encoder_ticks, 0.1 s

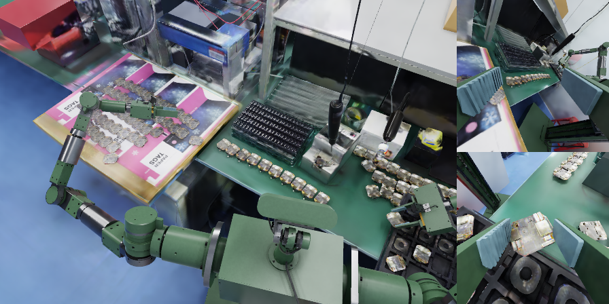R joints 47 61 -90 -100 21 -57 46, 330 -400 89, -11 68 -72, 98 20 3, 54. L joints 31 25 -58 -83 -136 75 17, 494 458 248, 32 -91 -25, -69 -41 60, 80. Camera -264 66 1119, 58 14 -80, 23 -97 0
2585,2744,1028,912,2290,1404,2571,54,2396,2338,1382,1104,506,2897,2243,80

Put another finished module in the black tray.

2611,2737,999,879,2198,1344,2490,41,2396,2340,1385,1100,507,2898,2242,80
